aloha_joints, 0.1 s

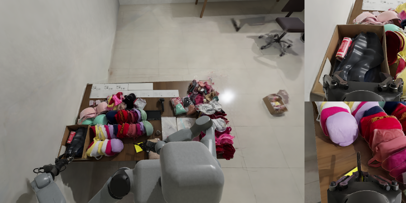R joints 4 69 -89 116 81 -20 38, 250 180 93, 21 62 -76, 95 -31 1, 9. L joints 128 -41 -93 -75 -40 17 49, 189 749 183, 68 3 -74, 5 -100 0, 89. Camera 40 55 1326, 47 -1 -88, -4 -100 -1
[2.238, -0.722, -1.624, -1.312, -0.703, 0.301, 0.861, 1.00, 0.076, 1.212, -1.560, 2.020, 1.415, -0.343, 0.670, 0.10]

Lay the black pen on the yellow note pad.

[2.238, -0.722, -1.624, -1.312, -0.703, 0.301, 0.861, 1.00, 0.030, 1.248, -1.590, 1.941, 1.370, -0.310, 0.638, 0.00]
